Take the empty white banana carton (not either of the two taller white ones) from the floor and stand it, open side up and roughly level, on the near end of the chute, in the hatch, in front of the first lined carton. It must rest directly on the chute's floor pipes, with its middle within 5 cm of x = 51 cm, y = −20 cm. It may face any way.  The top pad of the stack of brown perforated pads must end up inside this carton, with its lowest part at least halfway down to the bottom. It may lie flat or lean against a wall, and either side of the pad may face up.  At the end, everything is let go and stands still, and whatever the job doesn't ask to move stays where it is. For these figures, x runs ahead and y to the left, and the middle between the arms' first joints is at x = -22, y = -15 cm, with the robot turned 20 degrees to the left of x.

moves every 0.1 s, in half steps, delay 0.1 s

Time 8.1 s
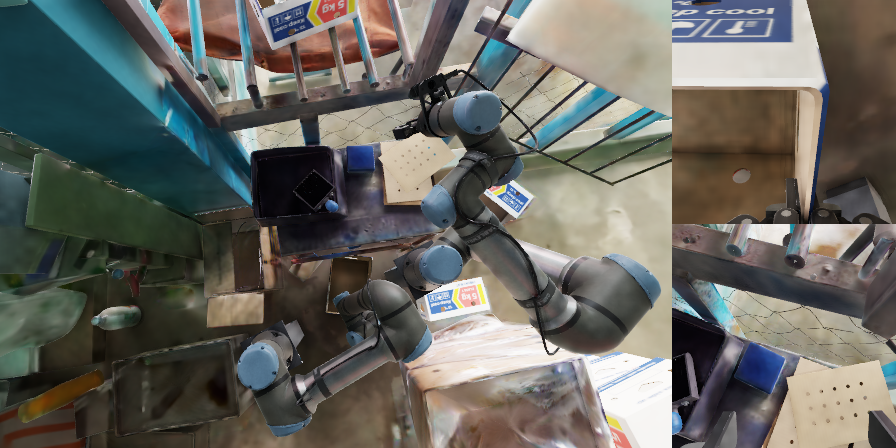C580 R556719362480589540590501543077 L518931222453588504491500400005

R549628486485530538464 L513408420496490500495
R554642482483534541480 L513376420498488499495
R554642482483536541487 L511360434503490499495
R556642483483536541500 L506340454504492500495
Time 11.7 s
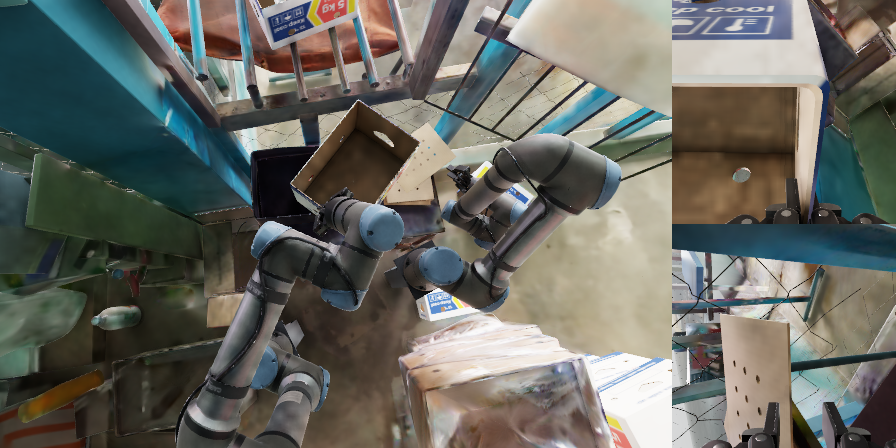C580 R612816366450553568532585457031 L494710309465588532437503422005

L460420650501524498495
L456434655500522500495
L454442658497522501495
L451458663497520501495
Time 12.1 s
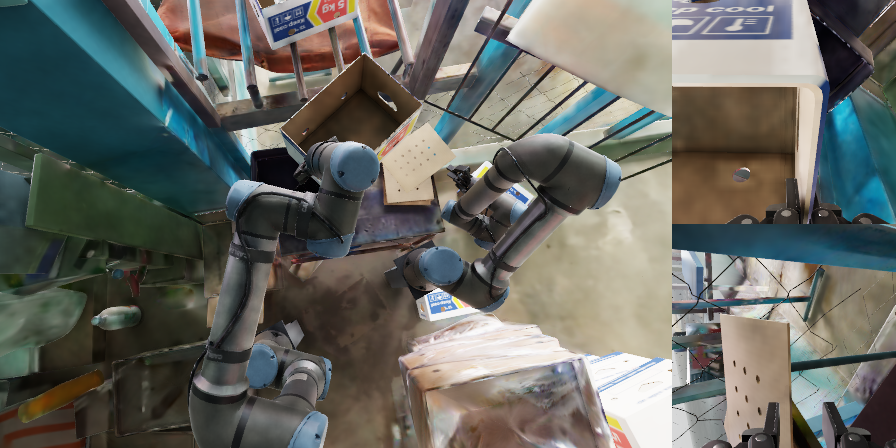C580 R612816366450553568532585457031 L487698333470588537428504431005

L450464665496520500495
L449482659496520500495
L450488653496518500495
L454504636497516501495
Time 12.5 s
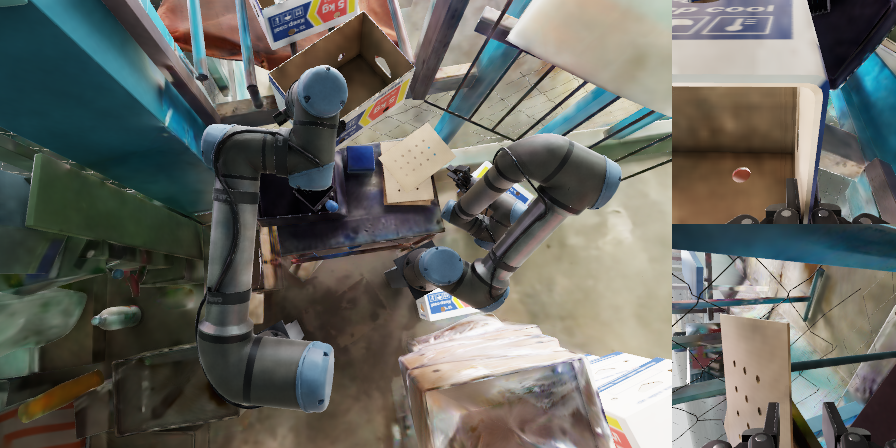C580 R612816366450553568532585457031 L478692363475589538420503440005

L460510624498512499495
L466522602498510499495
L472524589499508497495
L477534573
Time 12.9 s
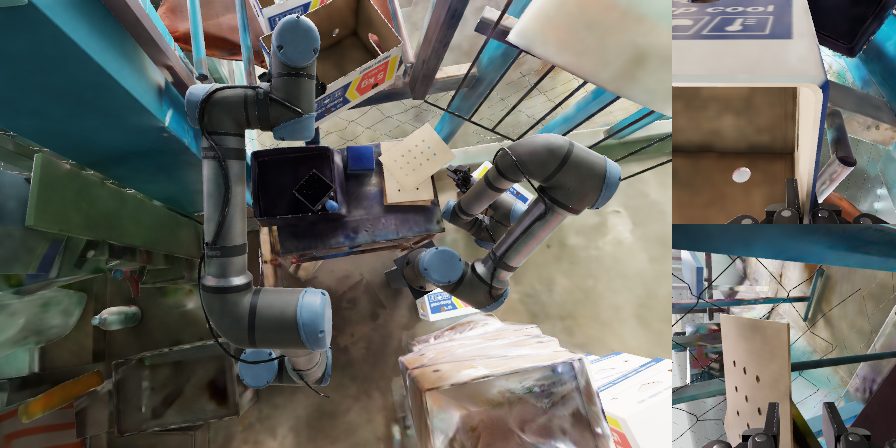C580 R612816366450553568532585457031 L471694384478589539415503447005

L479536567
L483534553
L487532544
L491528530
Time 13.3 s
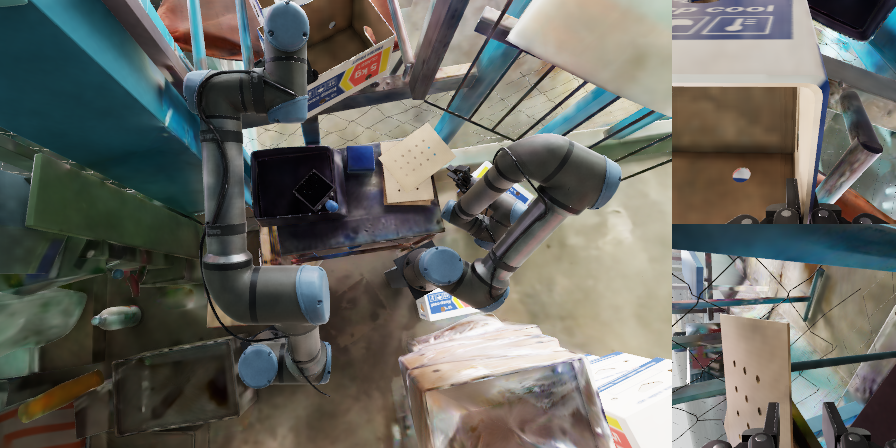C580 R612816366450553568532585457031 L467700395479590539415503448005

L494528525
L496530514
L497534508
L499524502
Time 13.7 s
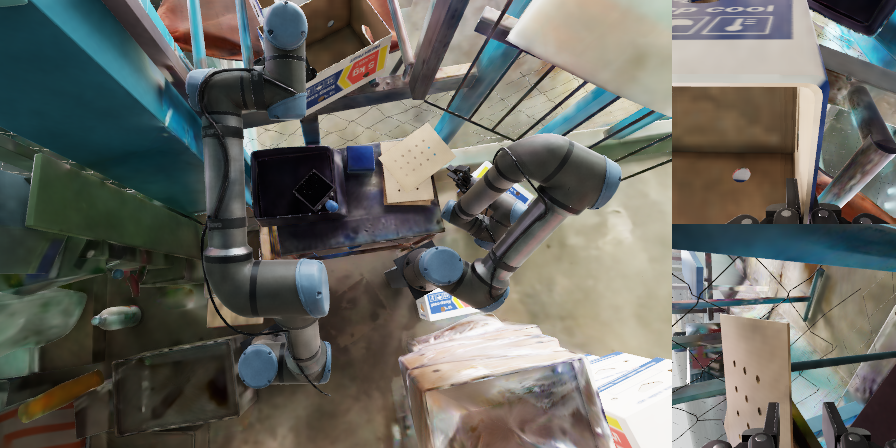C580 R612816366450553568532585457031 L466705398479590539415503448005

L500506500
hold
hold
hold
R486506515 L500498500500500500525
